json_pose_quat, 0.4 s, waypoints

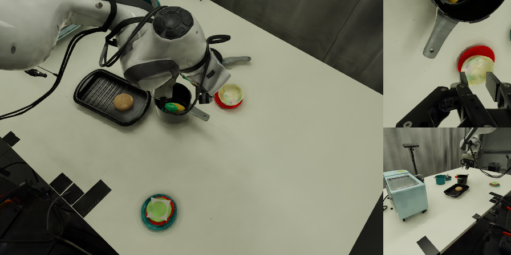R 652 -489 146, 30 -12 -95, 88 41 23, 30. Camera 207 -657 845, 40 21 -89, 44 -90 -1
{"arm": {"position": [0.652, -0.489, 0.146], "rotation": [0.161, 0.543, 0.823, 0.035], "gripper": 0.030}}

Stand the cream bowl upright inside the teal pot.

{"arm": {"position": [0.685, -0.541, 0.067], "rotation": [0.243, 0.552, 0.795, 0.066]}}
